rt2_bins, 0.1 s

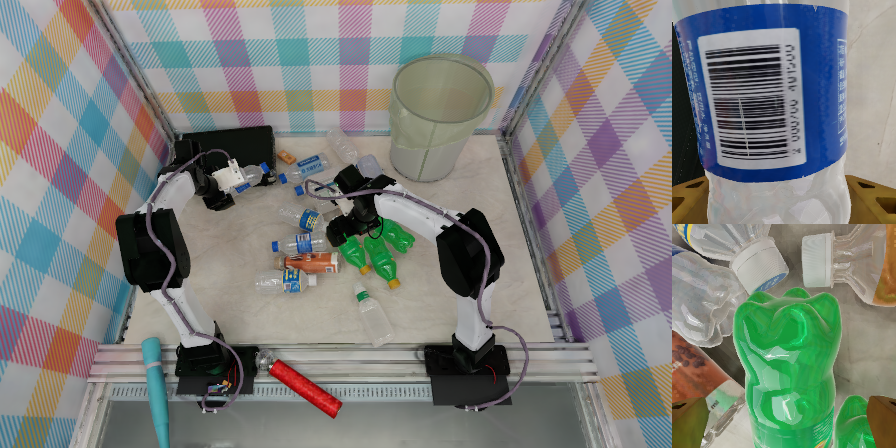R 318 -22 83, 9 26 -96, 54 -82 -17, 79. L 457 333 94, 46 -17 -87, -82 -44 -36, 57. Camera -159 -1 970, 50 1 -87, 0 -100 -2

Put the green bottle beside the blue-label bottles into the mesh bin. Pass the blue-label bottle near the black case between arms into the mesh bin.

0 128 129 125 128 128 128 34 128 128 128 128 128 128 162
